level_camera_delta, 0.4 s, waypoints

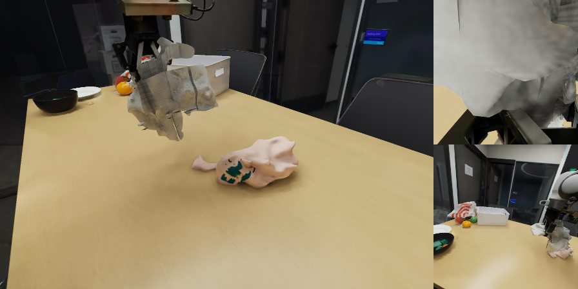R -175 140 623, -1 100 -1, -84 -1 -54, 54. Camera 344, -2 46 89, 100 3 0

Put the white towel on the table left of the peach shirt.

R382571616501501500461
